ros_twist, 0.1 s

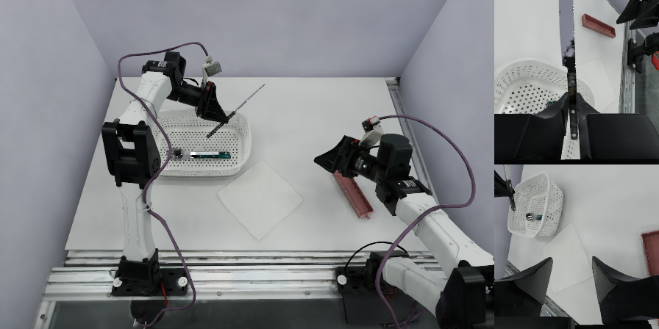R 299 -183 158, 72 55 -42, 21 -75 -62, 59. L 441 105 175, -3 -92 -39, -80 -21 56, 12. Camera -114 43 856, 50 -1 -87, -1 -100 0

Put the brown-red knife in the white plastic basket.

right_twist: {linear: {x: 0.010, y: -0.094, z: -0.036}, angular: {x: -0.62, y: 0.06, z: 0.20}}
right_gripper: {position: 0.066}
left_twist: {linear: {x: 0.033, y: 0.096, z: -0.016}, angular: {x: 0.39, y: -0.48, z: -0.23}}
left_gripper: {position: 0.000}
